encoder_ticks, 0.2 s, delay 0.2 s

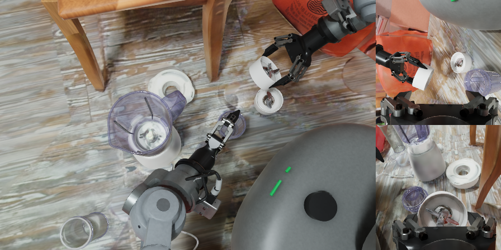R joints -41 23 -30 93 50 -11 -27, 378 -204 194, 29 65 -70, 78 -58 -22, 85. L joints 11 -39 60 -95 45 -30 4, 361 -18 262, 2 -83 -56, -11 55 -83, 96. Camera 345 157 1007, 12 -15 -98, -77 -64 0
1581,2305,1704,3108,2611,1923,1735,85,2179,1604,2731,970,2558,1712,2097,96

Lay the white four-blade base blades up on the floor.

1661,2400,1682,3063,2571,1590,1877,45,2133,1522,2743,891,2422,1914,2453,97
